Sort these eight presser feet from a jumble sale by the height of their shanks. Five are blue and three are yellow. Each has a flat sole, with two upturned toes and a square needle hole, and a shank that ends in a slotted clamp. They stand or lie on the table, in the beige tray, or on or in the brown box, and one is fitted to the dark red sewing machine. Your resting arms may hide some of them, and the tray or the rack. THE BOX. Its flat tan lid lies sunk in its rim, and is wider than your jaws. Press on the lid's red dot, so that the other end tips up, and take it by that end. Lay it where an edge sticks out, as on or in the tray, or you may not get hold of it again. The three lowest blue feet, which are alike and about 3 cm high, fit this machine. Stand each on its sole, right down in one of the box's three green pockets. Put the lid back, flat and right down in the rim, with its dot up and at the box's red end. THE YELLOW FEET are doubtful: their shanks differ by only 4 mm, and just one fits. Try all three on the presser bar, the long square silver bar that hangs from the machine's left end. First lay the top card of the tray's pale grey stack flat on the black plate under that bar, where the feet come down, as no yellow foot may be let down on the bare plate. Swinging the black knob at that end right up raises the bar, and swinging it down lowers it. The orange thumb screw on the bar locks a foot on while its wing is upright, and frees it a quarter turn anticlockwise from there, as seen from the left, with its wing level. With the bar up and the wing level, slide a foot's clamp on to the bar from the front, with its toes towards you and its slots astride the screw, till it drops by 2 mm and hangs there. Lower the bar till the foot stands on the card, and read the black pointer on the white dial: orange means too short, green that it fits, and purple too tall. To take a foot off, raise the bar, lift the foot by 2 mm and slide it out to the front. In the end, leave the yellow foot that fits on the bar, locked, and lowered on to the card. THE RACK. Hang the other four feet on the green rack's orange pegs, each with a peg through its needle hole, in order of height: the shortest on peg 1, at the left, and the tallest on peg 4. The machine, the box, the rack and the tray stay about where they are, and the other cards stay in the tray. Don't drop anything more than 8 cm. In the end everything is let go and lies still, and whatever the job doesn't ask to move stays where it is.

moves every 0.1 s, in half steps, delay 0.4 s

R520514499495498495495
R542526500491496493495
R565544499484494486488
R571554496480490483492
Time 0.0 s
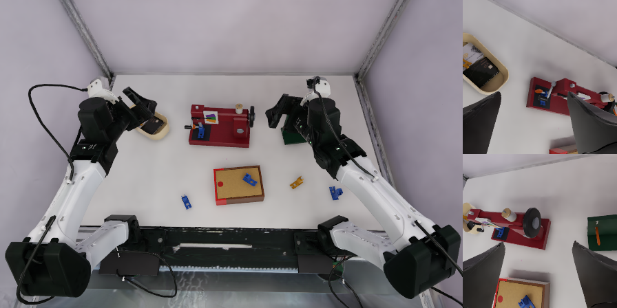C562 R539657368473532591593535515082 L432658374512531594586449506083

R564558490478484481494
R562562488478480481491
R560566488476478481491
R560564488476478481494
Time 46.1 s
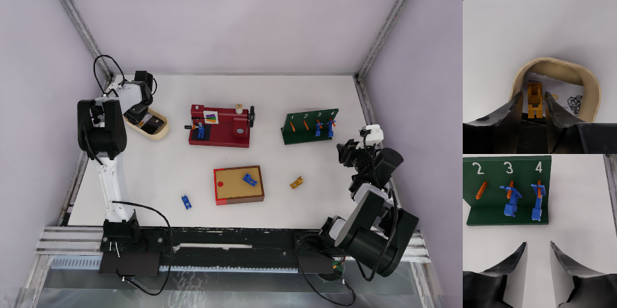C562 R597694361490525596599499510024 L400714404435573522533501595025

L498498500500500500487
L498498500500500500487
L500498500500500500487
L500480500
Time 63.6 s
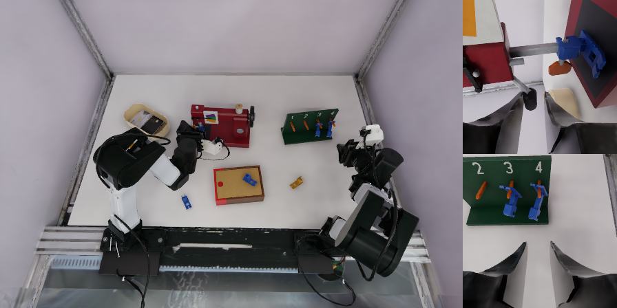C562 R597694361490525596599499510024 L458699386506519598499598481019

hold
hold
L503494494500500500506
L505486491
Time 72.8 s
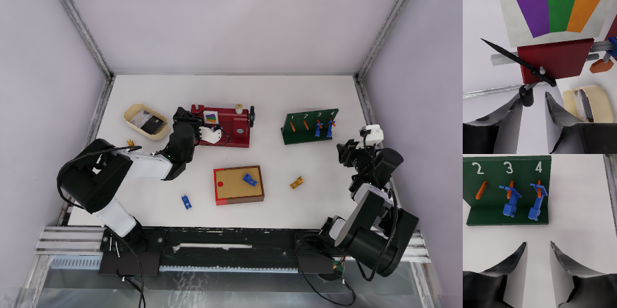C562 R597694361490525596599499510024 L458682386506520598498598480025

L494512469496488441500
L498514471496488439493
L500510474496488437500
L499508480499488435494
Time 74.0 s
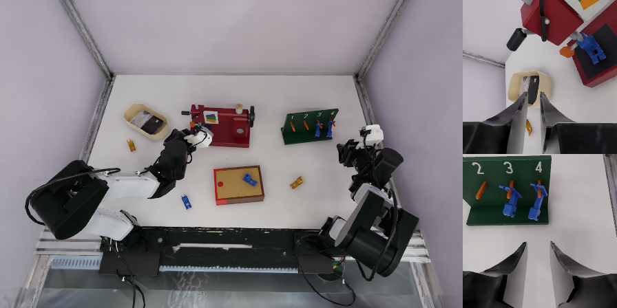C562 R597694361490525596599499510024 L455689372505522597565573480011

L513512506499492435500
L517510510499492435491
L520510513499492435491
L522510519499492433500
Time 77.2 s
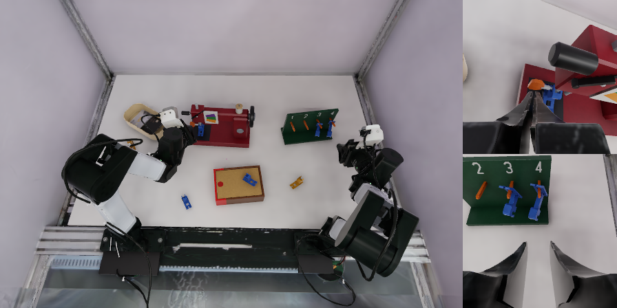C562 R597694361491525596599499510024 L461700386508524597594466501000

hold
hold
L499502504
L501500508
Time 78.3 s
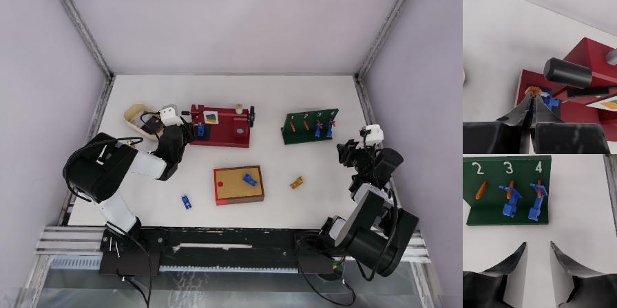C562 R597694361491525596599499510024 L461699388509523597594465500000

L503510510
L501514510
L501516510
L501518508
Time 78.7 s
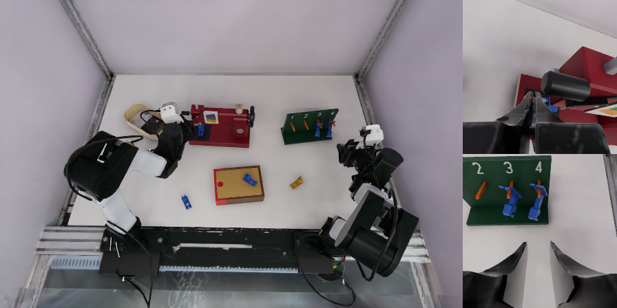C562 R597694361491525596599499510024 L461698390509522597594465499000

L501518508
L501518504
L500516500
L500512498
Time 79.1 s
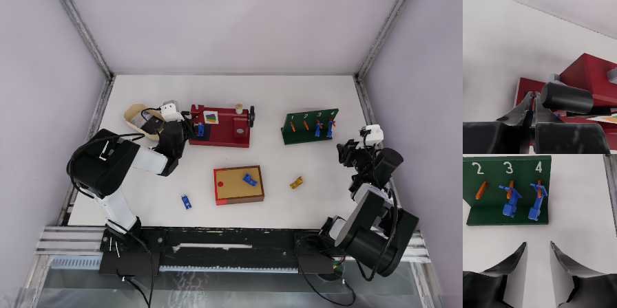C562 R597694361491525596599499510024 L462699392509522597594465499000

L500512498
L500512498
L500512498
L500512498
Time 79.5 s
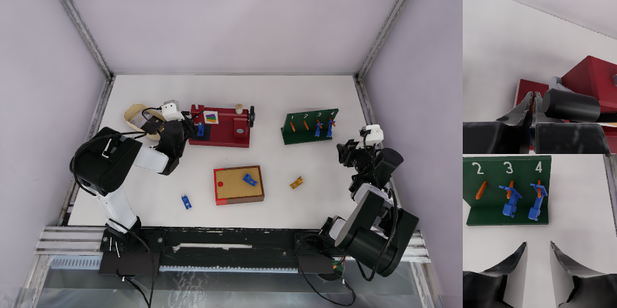C562 R597694361491525596599499510024 L462699393509522597594465499000

L501512496
L501510496
L501510496
L499510496
L499510496
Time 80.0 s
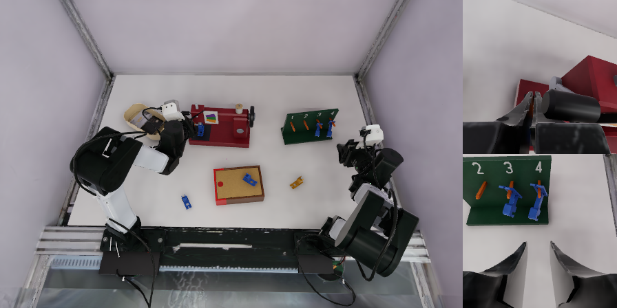C562 R597694361491525596599499510024 L462700393509522597594465499000

L499508496
L499508496
L499508496
L501508496
L499508496
L498506498
L498506498
L498506498
L498504498
L498504498
L498504498
L498504498
L498504498
L498504498
L498504498
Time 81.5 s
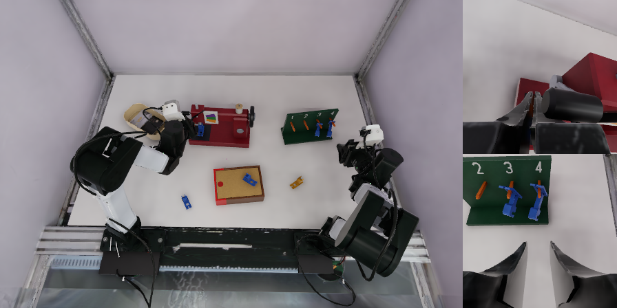C562 R597694361491525596599499510024 L462700393510523597594466499000

L498504498
L498504498
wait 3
L500496498
L501488496
L503482496
L503478494
L505472495
L506468497
L508468499504502497500
L510468503507502495500
L508464485509502495500
L506462469509502495500
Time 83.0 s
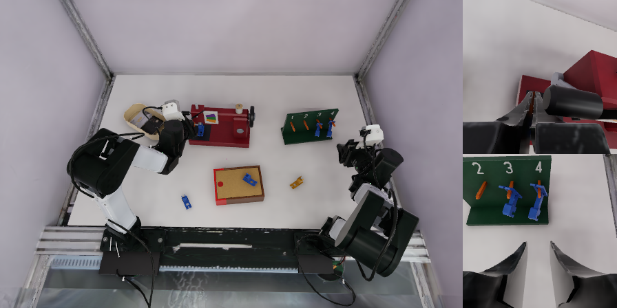C562 R597694361491525596599499510024 L461700392509526596595467500000

L507464448508502497514
L510464441508502501507
L522470455509504511509
L530470474510506517500
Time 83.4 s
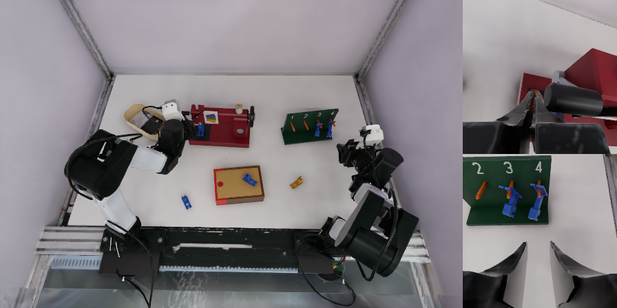C562 R597694361491525596599499510024 L460700390509528596595468500000

L534476486509506525510
L536484491508508531509
L537482497508506531512
L535478507510506528507
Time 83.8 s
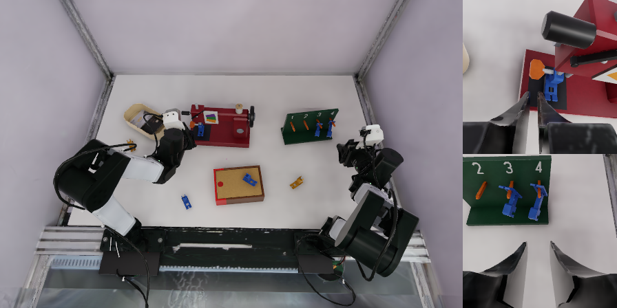C562 R597694361491525596599499510024 L462703380511534594597475498008

L530470516511502520505
L521464525515500510500
L516460534516498502500
L518456535517496496500
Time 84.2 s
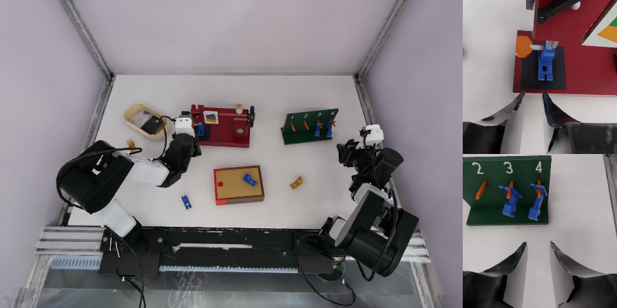C562 R597694361491525596599499510024 L466708375510541591599494492022

L519454539517496492500
L523452541519498491500
L521452539519498491500
L521452541520498489500
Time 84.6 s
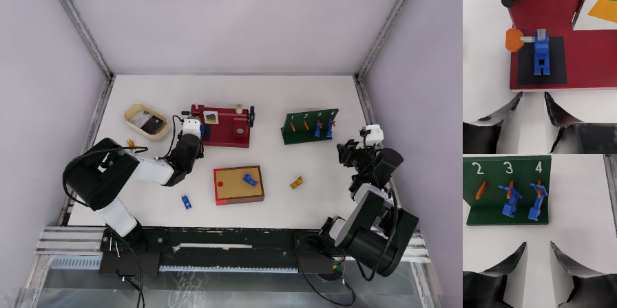C562 R597694361491525596599499510024 L467711375508544590599502490022

L520448545520496487500
L520444545522496485500
L520444543522498485500
L519444537522498485500
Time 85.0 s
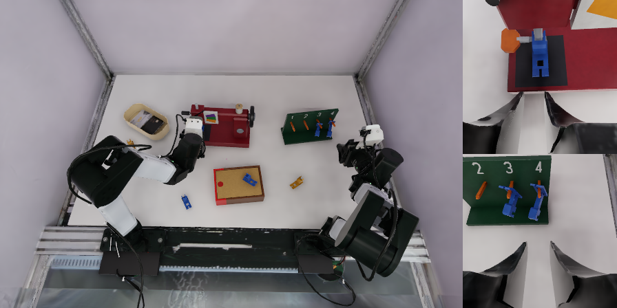C562 R597694361491525596599499510024 L467712376508545589599505489022

L521442537522498485500
L521442535522498485500
L521440535522498485500
L520444533520498485500
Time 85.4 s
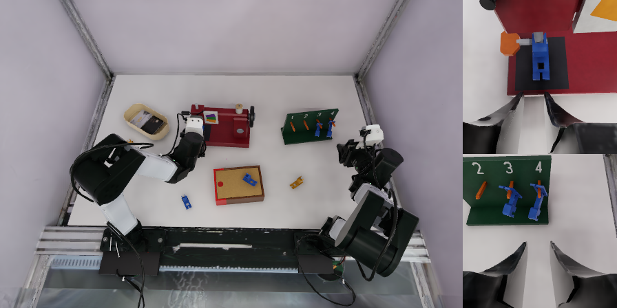C562 R597694361491525596599499510024 L467712377507545589599505490022

L515454526518498486500
L508466517513498490500
L505478509509498493500
L503488504
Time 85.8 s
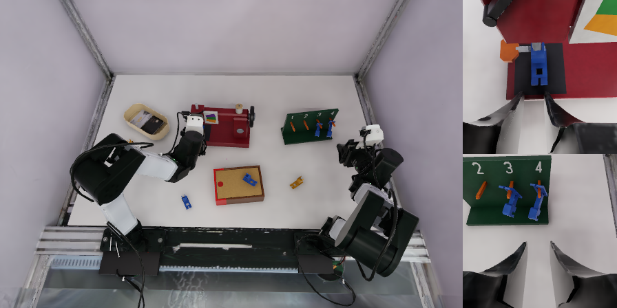C562 R597694361491525596599499510024 L469709380508541591599503490022

L500492502
L500496500
hold
hold
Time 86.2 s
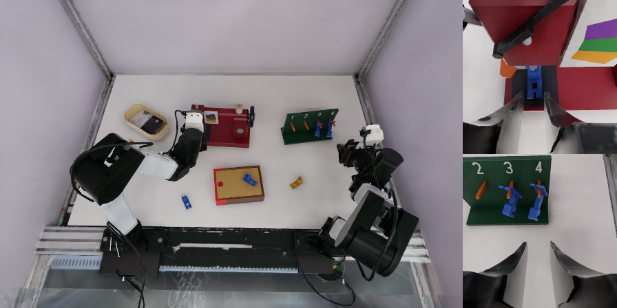C562 R597694361491525596599499510024 L470706382509536593600499490022

hold
hold
L502498502
L501498506
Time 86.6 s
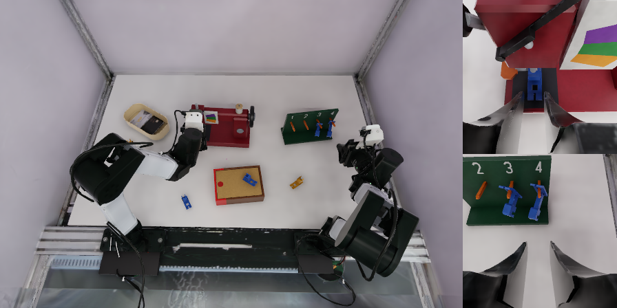C562 R597694361491525596599499510024 L470706382509536593600499491022

L503500508
L501504510
L499508510
L497512510
L499518508496502503500
L499522508494502503500
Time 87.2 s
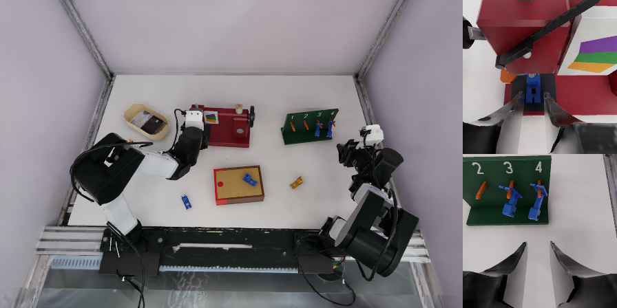C562 R597694361491525596599499510024 L471704383509534594600498491022

L501526508494502503500
L501526508493504505500
L501528506493504505500
L501528506493504505500
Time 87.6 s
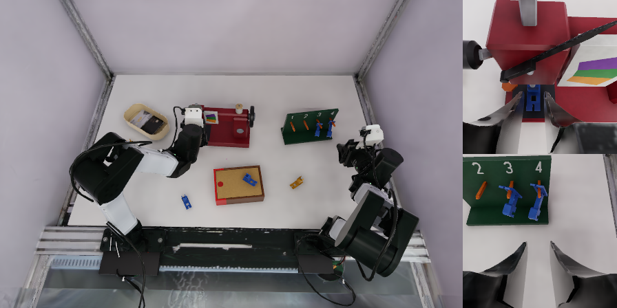C562 R597694361491525596599499510024 L470702385508532594600497492022

L503526504494504503500
L504526503494504503500
L502524498494506503500
L502526498492506503500
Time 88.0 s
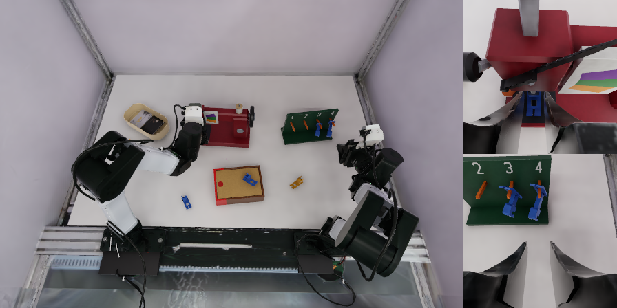C562 R597694361491525596599499510024 L470702387507532594600497493022

L502526498492504503500
L501526496493504505500
L501524496493504505500
L499520494494504503500
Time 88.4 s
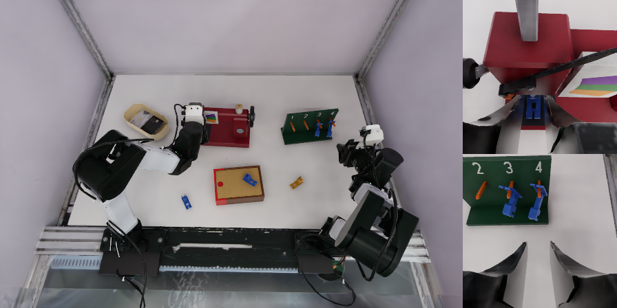C562 R597694361491525596599499510024 L470702388507532594600497493022

L499512496
L499508496
L499506496
L498504498
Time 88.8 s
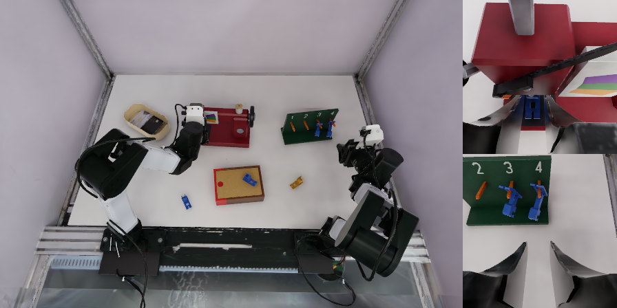C562 R597694361491525596599499510024 L471704388509534594600498491022

hold
hold
hold
L498502498500500500478
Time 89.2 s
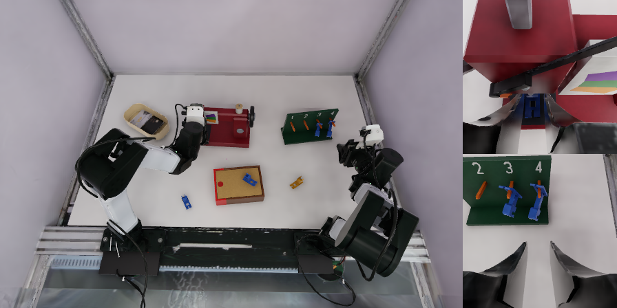C562 R597694361491525596599499510024 L471705387509535593600498491022

L498500498500500500478
L498500498500500500486
L500500500500500500487
L500500498500500500487
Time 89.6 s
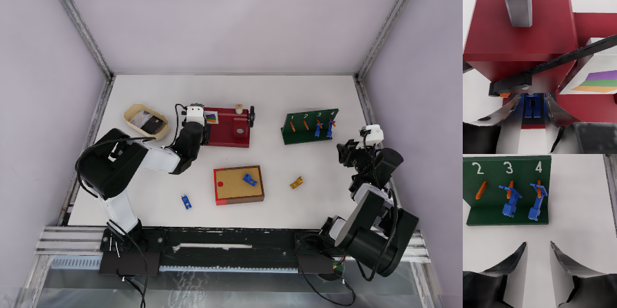C562 R597694361491525596599499510024 L471705387509536593600498491015

L500500498500500500487
L500496500
L500492500
L500492500
L500492500
L500492500
L500492500
L500492500
L500492500
L500492500
L500494500
L502496502
L502496502
L502496502
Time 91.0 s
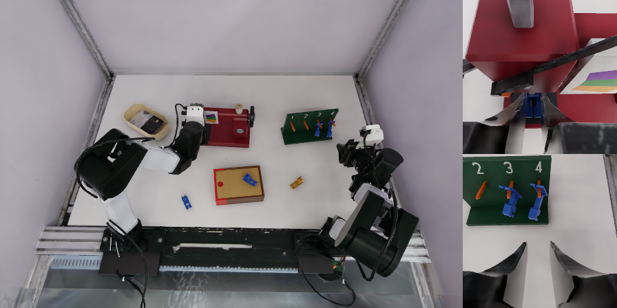C562 R597694361491525596599499510024 L470705387509536593600499491014

L501496504
L502496502
L502496502
L502496502
L502496502
L502496502
L502496498
L505496495
L505496491
L504496488
L500496486
L498498482
L497498477
L496500473
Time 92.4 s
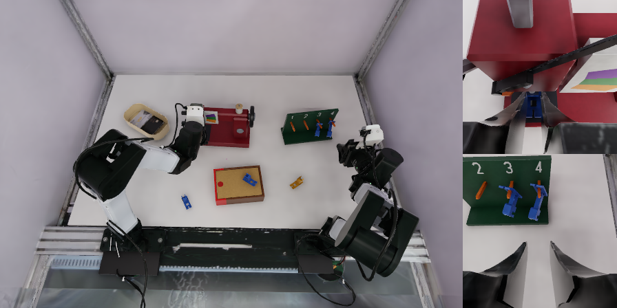C562 R597694361491525596599499510024 L470705387509536593600499491014

L496500469
L497500475
L496502481
L496504485
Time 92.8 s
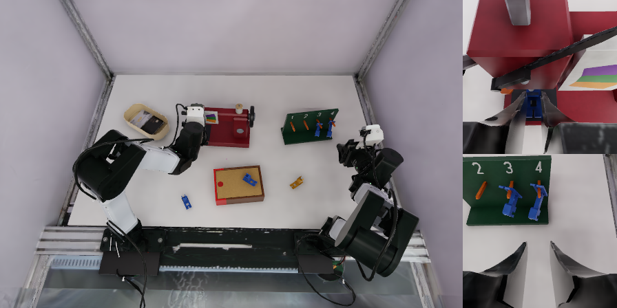C562 R597694361491525596599499510024 L470704386508536593600500491014

L496506485
L498506486
L498506486
L500504488
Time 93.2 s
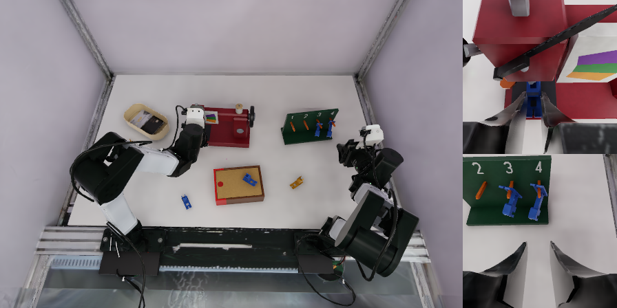C562 R597694361491525596599499510024 L470704384508536593600500491014

L501498494
L502494500
L502494502
hold
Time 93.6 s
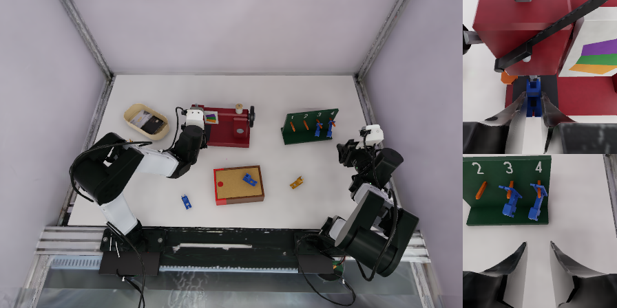C562 R597694361491525596599499510024 L470705383508537593600500491014

hold
hold
hold
L483504479
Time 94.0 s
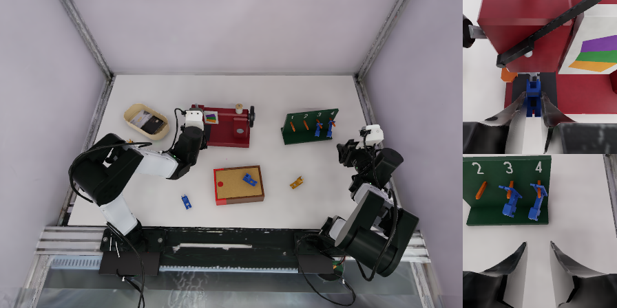C562 R597694361491525596599499510024 L470704383508536593600499492014

L467506459500498500490
L449506441498496500490
L446502436500492498490
L446502436500492498490
L440508437500490500490
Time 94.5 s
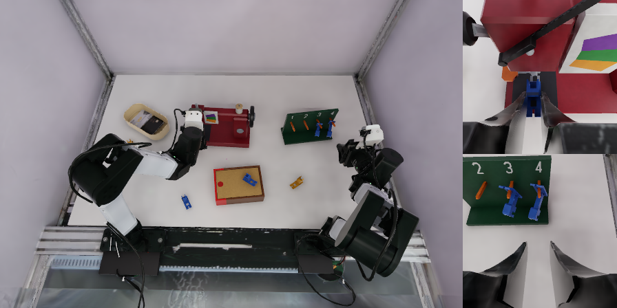C562 R597694361491525596599499510024 L468705380508536593600499492014

L436512439498488502490
L431514442498486502490
L451512461498490502490
L440522468494486503490
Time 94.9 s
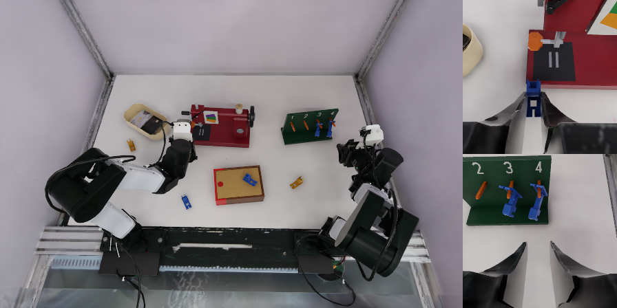C562 R597694361491525596599499510024 L459705369506536593600498495014

L429532470489484505490
L414538464489480507490
L420540497487478506490
L440538524487480506490
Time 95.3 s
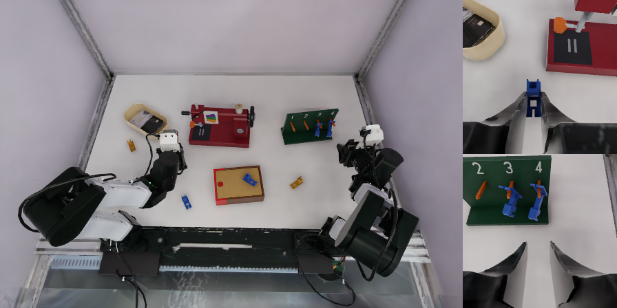C562 R597694361491525596599499510024 L452704362502533594600496499014

L458538545487484506490
L479522552492490503490
L500498548
L506496545
